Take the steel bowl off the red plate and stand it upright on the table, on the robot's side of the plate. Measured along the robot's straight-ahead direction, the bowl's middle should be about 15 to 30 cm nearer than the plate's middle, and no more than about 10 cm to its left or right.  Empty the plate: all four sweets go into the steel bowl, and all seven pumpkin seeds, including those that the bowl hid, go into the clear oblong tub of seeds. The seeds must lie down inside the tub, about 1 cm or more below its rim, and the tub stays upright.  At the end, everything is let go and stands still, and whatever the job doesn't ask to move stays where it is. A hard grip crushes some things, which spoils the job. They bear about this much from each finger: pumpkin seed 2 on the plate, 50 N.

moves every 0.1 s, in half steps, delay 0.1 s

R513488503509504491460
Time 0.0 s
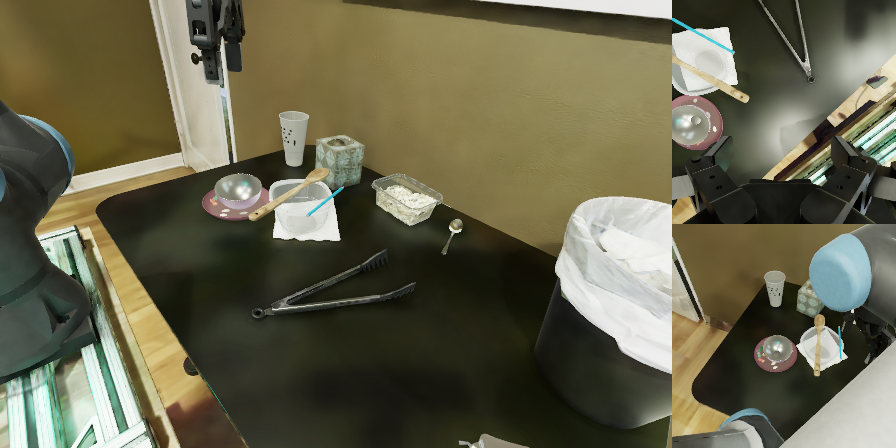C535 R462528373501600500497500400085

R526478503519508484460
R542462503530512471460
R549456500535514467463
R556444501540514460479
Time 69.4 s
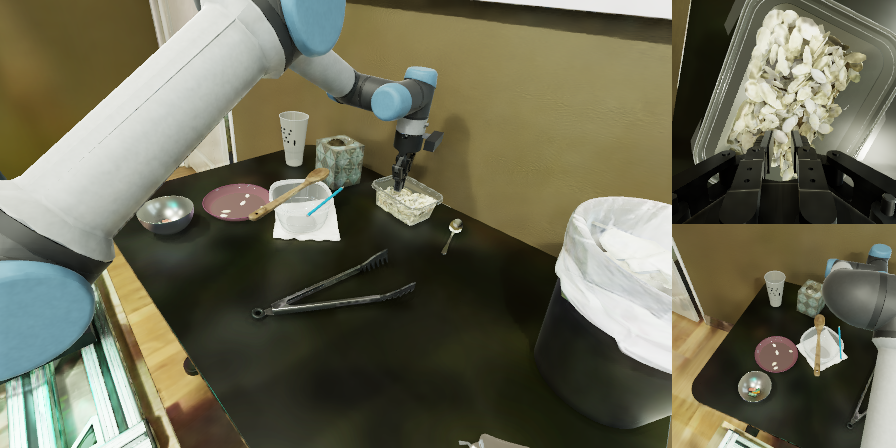C535 R552608459500600500452500412017

R494434501
R462426501500506500500
R433434500498512501500
R390452499498520501500
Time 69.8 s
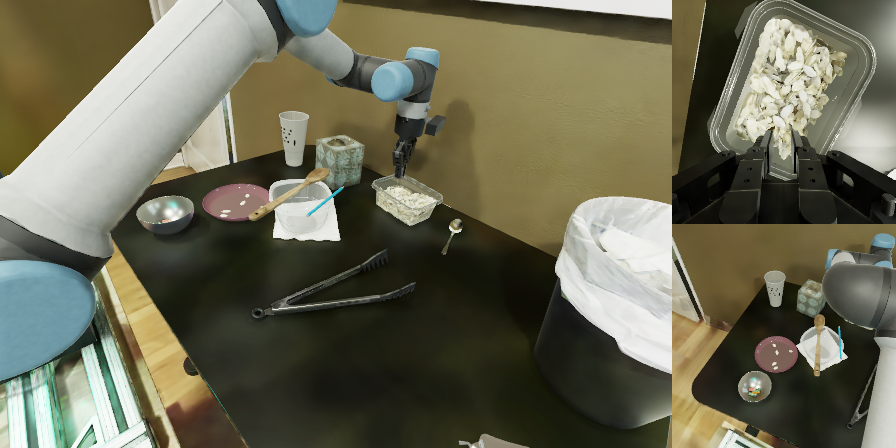C535 R547597458500600500449500414017

R370468500500524500500
R354488499500530500500
R352494499500534500500
R352500499500536500500
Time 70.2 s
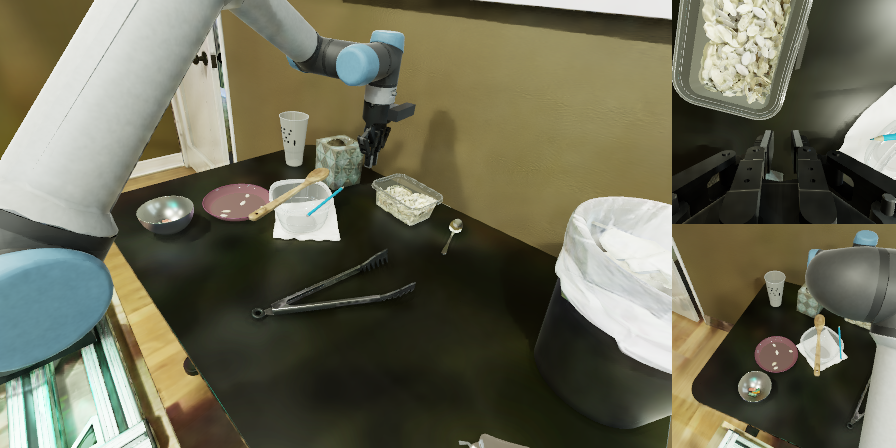C535 R523593458500600500435500424017

R351500497500538500500
R353502498500538500500
R352502496498540501500
R352502499498538501500
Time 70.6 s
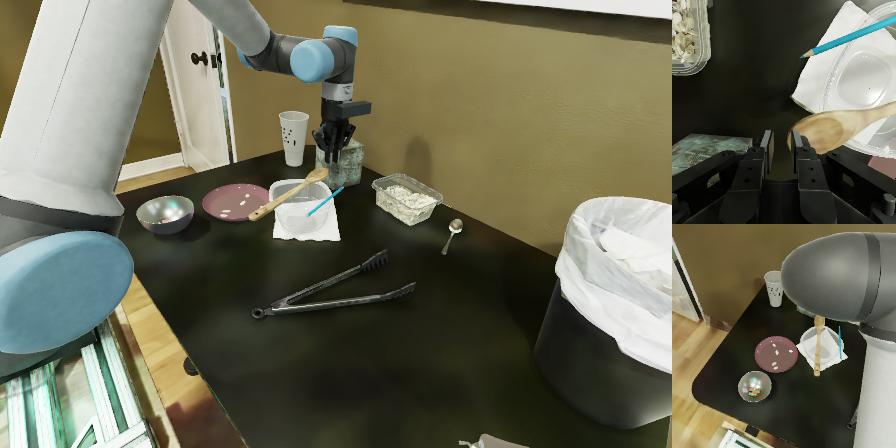C535 R496593458500600500419500442017

R351502497500538500500
R351502497500536500500
R352504496500536500500
R355510497498532501500
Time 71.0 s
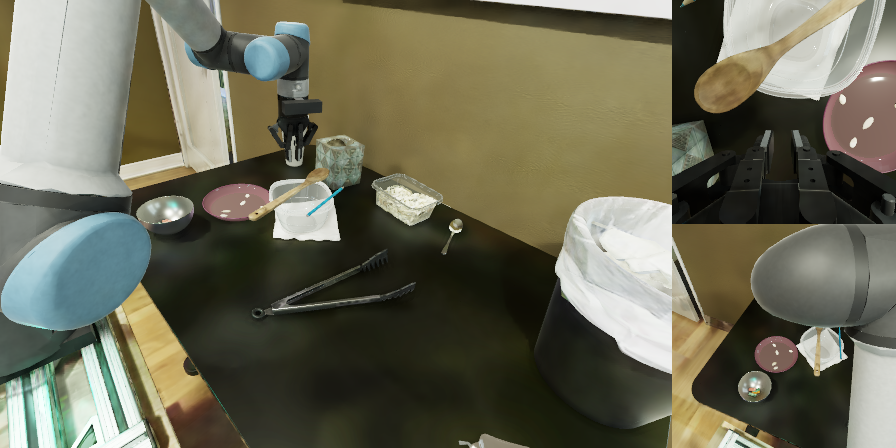C535 R469593458500600500407500463017

R355518497500530500500
R375538496500522500500
R395556497500518500500
R440574497497508499500
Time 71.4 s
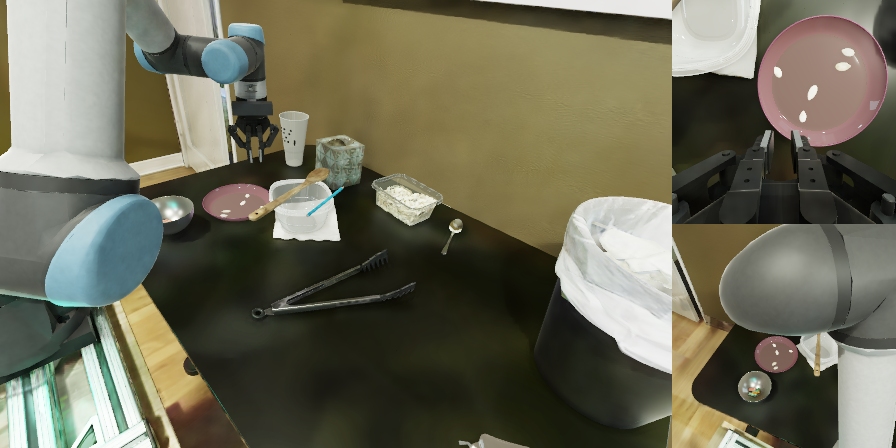C535 R447598458500600501403500477017

R466584495
R491570496
R495552494
R497526495
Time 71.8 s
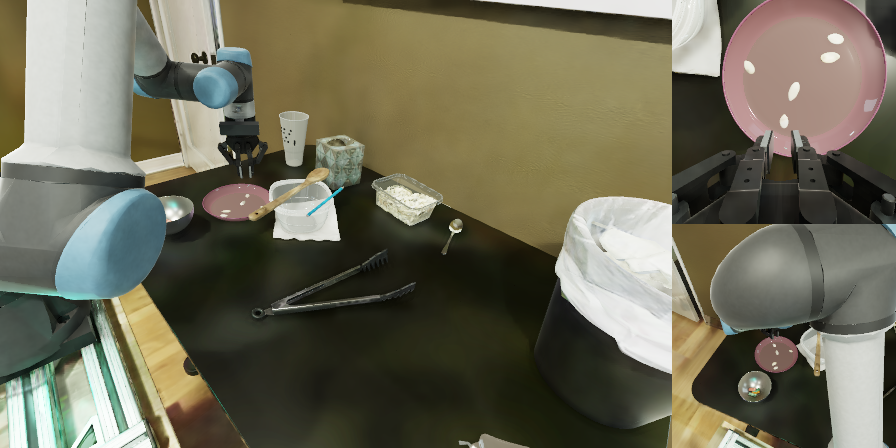C535 R443609458500600501402500479017

R497516495
R497510495
R497508495
R498508496
R498508496
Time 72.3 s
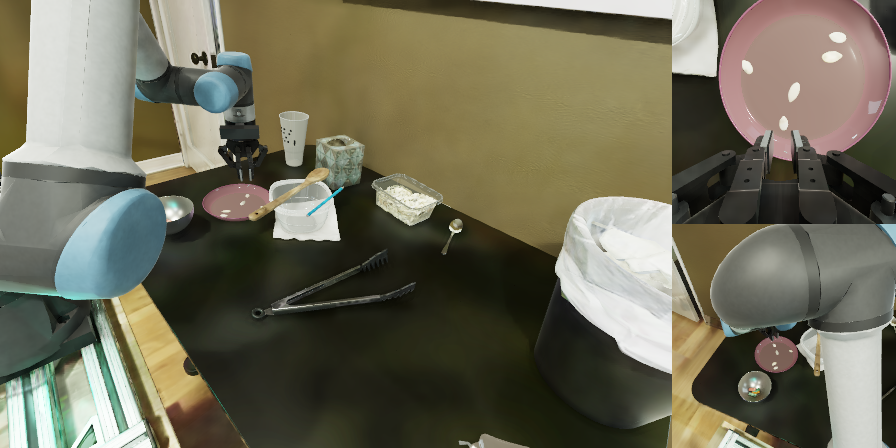C535 R442610458500600500402500479017

R500506496
R499504498
hold
hold
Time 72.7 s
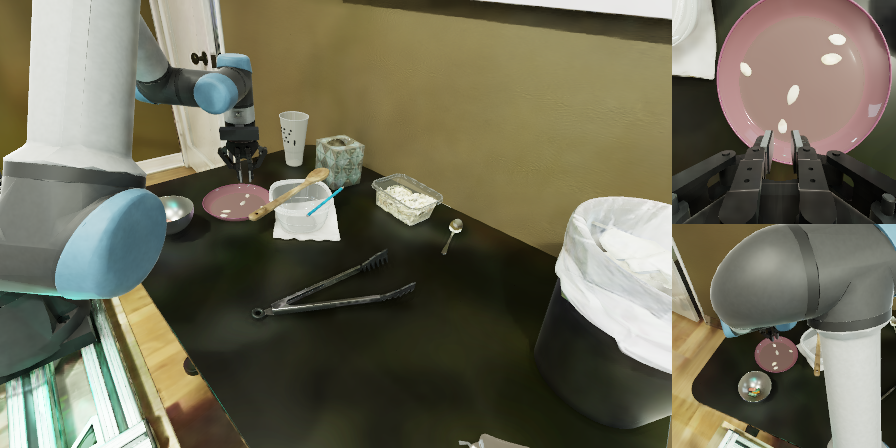C535 R442611457500600500402500479017

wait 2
R500508500
R500518500
R500540500
R502556499
R502558499
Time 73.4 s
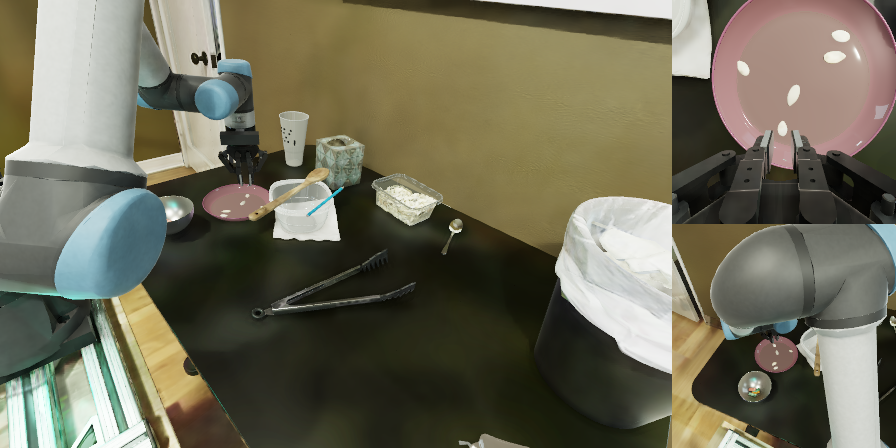C535 R442617458500600500402500479017

R501548497
R501530497
R501518497
R501506497
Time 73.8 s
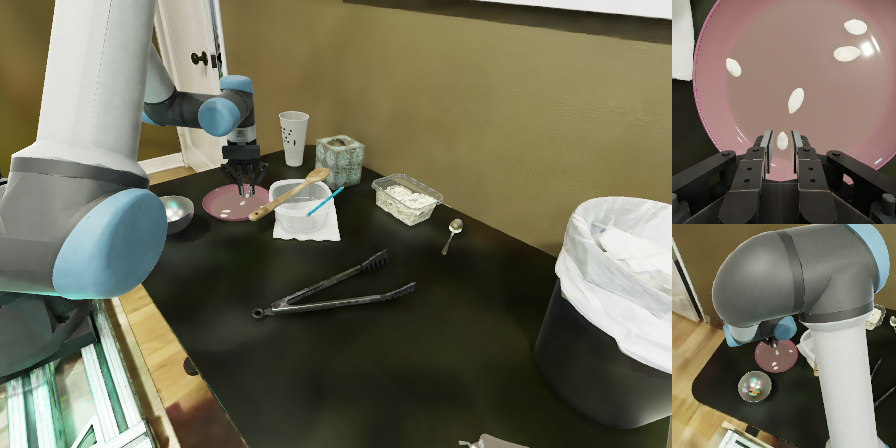C535 R442623458500600500402500479017

hold
hold
hold
R500502500500498500483
R500500500500496500483
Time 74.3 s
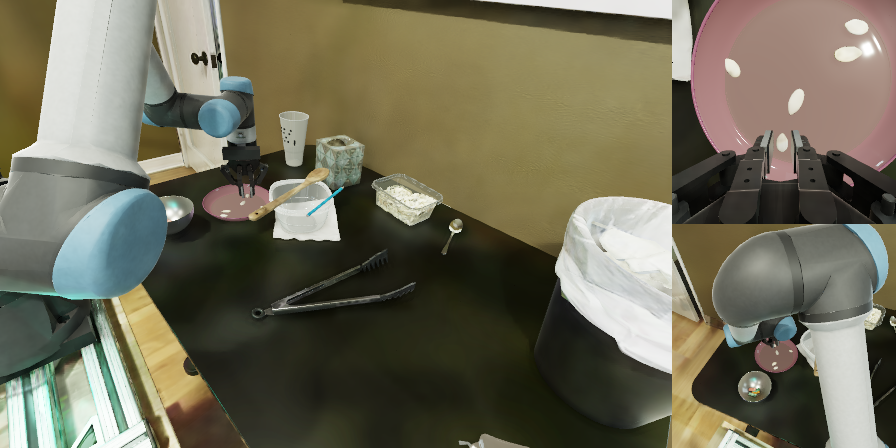C535 R442623458500600500402500478014

R500500500500496500483
R500500500500498500490
R500500500500500500490
R500500500500500500490
